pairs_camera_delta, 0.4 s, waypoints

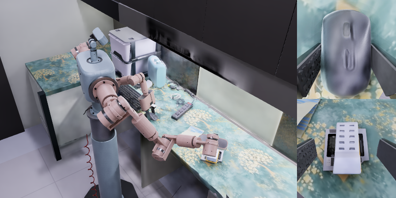R 392 281 1656, 24 29 93, 93 20 -30, 81. L 22 126 2072, 22 87 44, -52 49 -70, 57. Camera 1292, 0 -83 -56

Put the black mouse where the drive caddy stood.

R: position x=-2 y=+2 z=+2 rotation rx=+0.1 ry=-0.3 rz=+0.3 grip=+1 | L: position x=+1 y=+1 z=-2 rotation rx=-0.4 ry=+0.0 rz=-0.1 grip=+19
